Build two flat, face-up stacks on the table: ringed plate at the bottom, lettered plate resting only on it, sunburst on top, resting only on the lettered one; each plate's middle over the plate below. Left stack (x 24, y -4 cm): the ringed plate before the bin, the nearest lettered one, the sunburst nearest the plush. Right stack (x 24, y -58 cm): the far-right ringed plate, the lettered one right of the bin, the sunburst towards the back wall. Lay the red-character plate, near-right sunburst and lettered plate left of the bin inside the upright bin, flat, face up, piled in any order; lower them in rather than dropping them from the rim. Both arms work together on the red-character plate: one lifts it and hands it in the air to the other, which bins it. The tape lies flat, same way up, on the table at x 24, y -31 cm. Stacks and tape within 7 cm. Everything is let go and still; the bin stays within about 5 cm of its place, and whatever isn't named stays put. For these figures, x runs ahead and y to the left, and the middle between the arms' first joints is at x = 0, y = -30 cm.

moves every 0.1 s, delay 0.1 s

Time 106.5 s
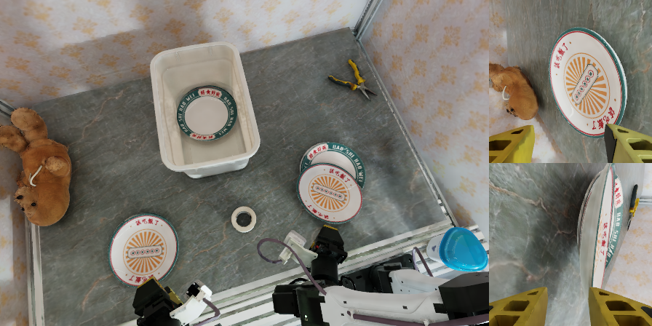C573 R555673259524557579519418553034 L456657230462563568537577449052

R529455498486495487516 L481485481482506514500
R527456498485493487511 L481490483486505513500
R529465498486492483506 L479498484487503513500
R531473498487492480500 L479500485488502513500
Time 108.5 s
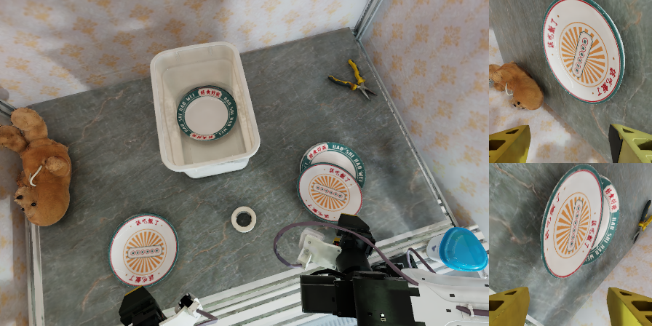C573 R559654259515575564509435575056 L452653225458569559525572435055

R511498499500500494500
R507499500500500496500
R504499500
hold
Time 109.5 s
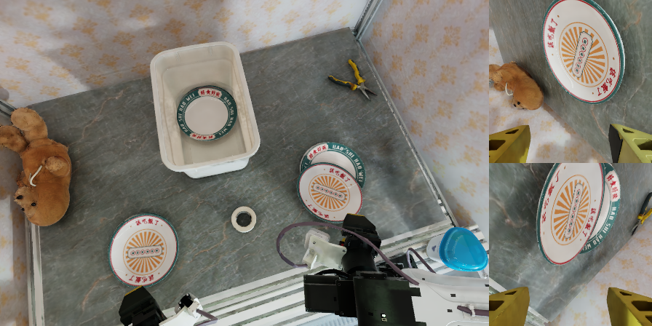C573 R561654259520575564506434575056 L452653225458569559525572435055

R480542509507511506490
R481544512508511507490
R482541515509510509500
R487534519509507509500
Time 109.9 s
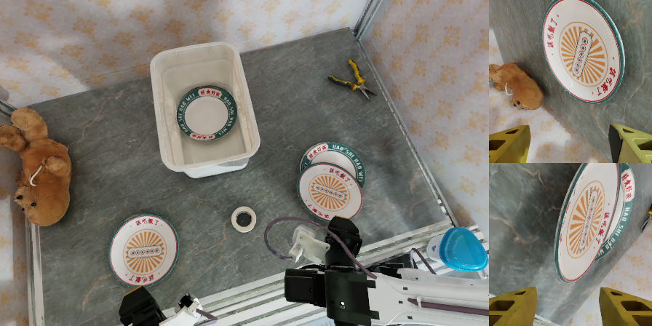C573 R558666260526573563513432572042 L452653225458569559525572435055

R492529520508505508500
R496524520506502506500
R498521520505500504500
R497515515504498502500
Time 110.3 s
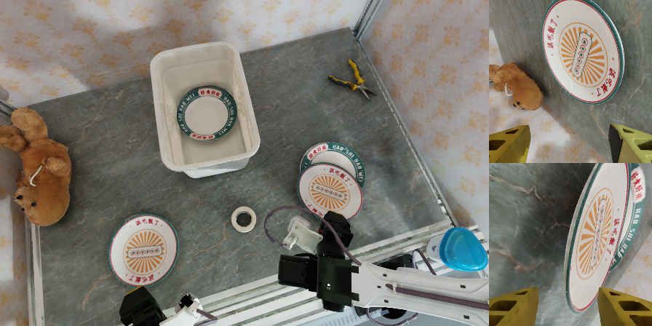C573 R558673265526573564521431569042 L452653225458569559525572435055

R496510510504498501500
R495506506504497501460
R498505505504498500460
R500505505504499500480
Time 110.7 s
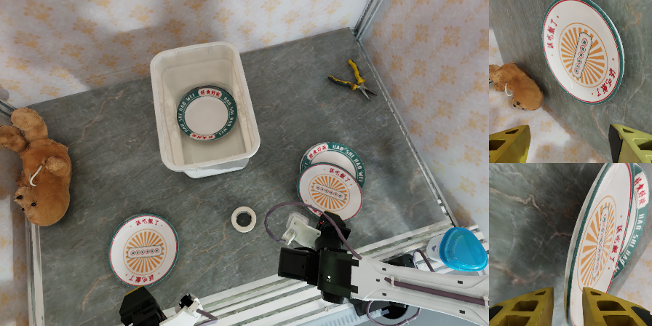C573 R557674267524572565521431569004 L452653225458569559525572435055

R500506503
R500505503
R499504501
R499503500
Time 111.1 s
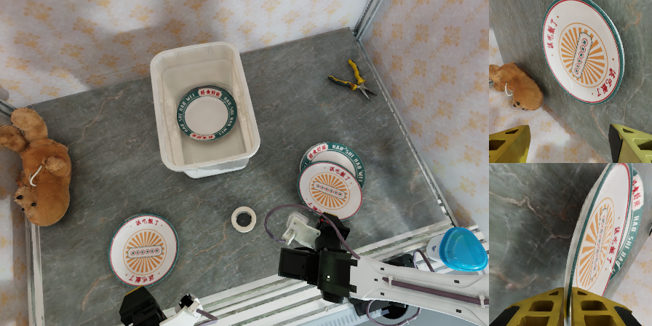C573 R557674268524570567519429567004 L452653225458569559525572435055

R499503500
R499499500502501500497
R500495501505500499497
R501488505509501497497
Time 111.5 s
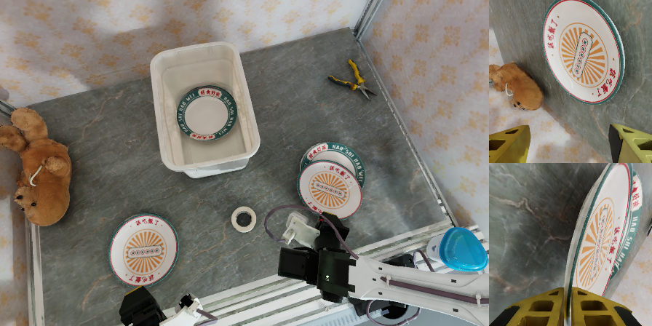C573 R557675268525569568519428566004 L452653225458569560525572435055

R504480509513501496497
R507472517515500495497
R510463525516499493497
R509465523515498493497
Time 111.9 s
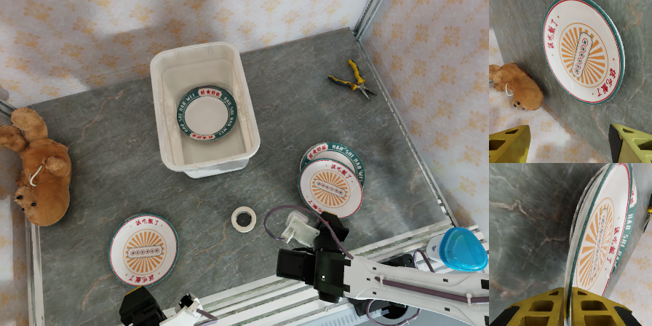C573 R557674269526566570521425563004 L452653225458569560525572435055

R507467519513498494497
R503472513511496494497
R502475510509497494497
R502475510509497495497
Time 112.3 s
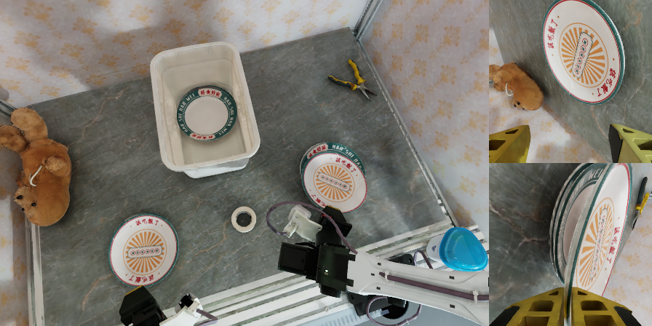C573 R559672272528563573520422559004 L452653225458569560525572435055

R502476509509497495497
R501477509509497496497
R501481508507498496497
R501487505506498497497
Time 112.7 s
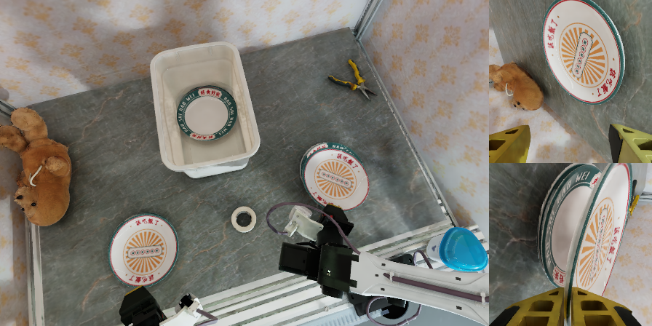C573 R559668274527558576518419556004 L452653225458569560525572435055

R501493503503499498497
R501497501
hold
hold
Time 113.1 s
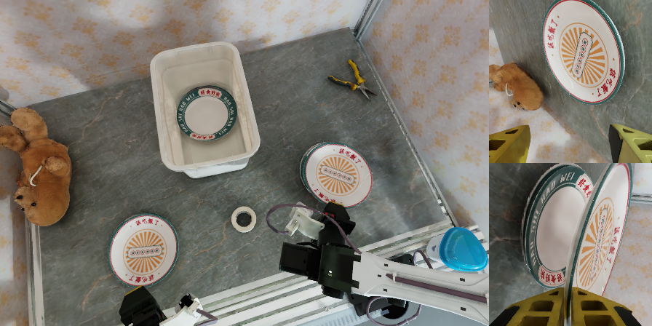C573 R559666274528555578515417553004 L452653225458569560525572435055

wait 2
R502507510498501502497
R504513521497503504497
R506522528496503506497
R504532528495501506497
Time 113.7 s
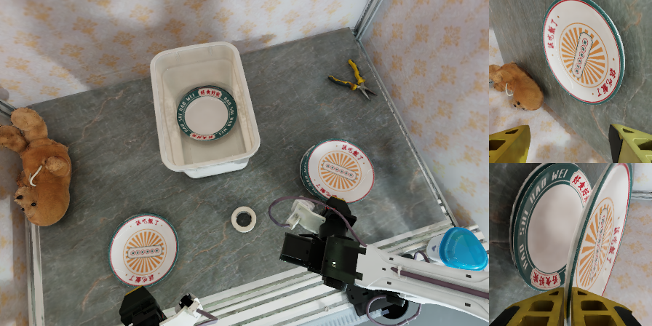C573 R561666279531556577518417553004 L452653225458569560525572435055

R497536518495498505497
R489535510496497506497
R485527504497496506497
R487522501498497506497
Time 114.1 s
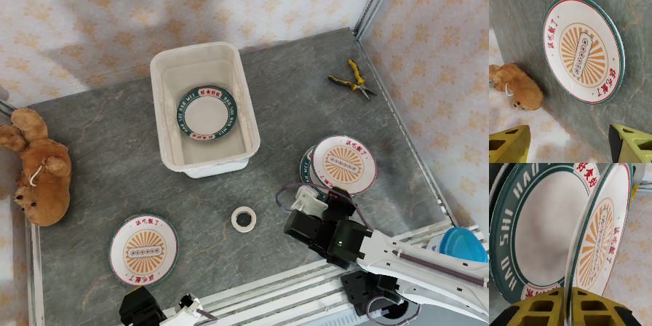C573 R564673284533558574518419555004 L452653225458569560525572435055

R490516500498498506514
R492514499498499505500
R494514499497499505500
R494515498497499504491
